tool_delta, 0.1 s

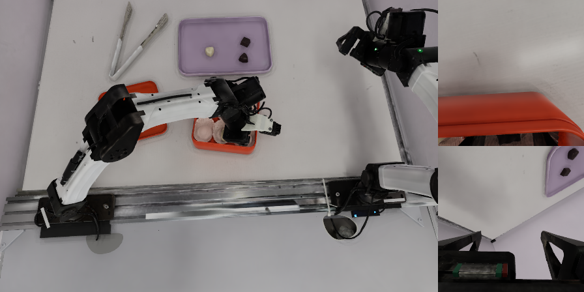R 360 706 524, -17 73 66, -87 -42 24, 90. L 77 861 337, 33 94 -7, -20 -1 -98, 41. Camera 890, 0 94 34, 100 0 0

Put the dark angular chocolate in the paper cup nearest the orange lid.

R500500500500500500500 L502499495501500500499
